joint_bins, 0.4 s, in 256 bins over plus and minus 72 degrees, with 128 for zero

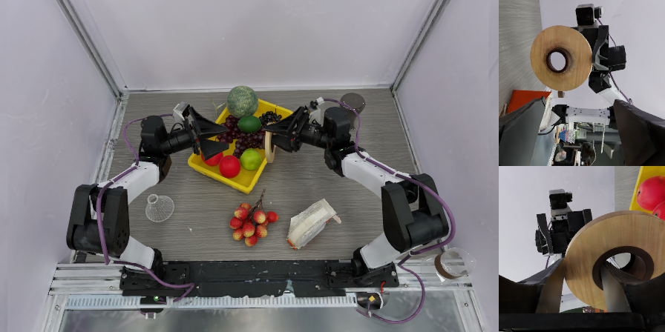R joints 17 89 51 26 -43 81, 354 -44 243, 47 87 -16, -7 -14 -99, 42. L joints -8 87 45 35 57 -83, 340 94 249, 42 -91 -6, 1 -6 100, 74. Camera -170 -1 952, 50 2 -86, 0 -100 -3

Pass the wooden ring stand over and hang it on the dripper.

130 129 128 131 126 131 0 120 130 129 126 121 130 226
